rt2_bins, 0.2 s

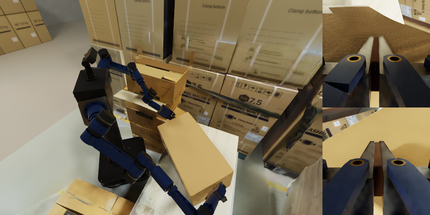R 613 -709 261, 66 43 -62, -66 -9 -75, 0. L 529 -145 258, 74 -12 -67, 68 20 71, 0. Camera 195 -957 1150, 18 73 -66, 97 -24 0

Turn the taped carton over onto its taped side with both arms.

0 136 129 124 125 129 126 255 136 129 124 128 128 128 255
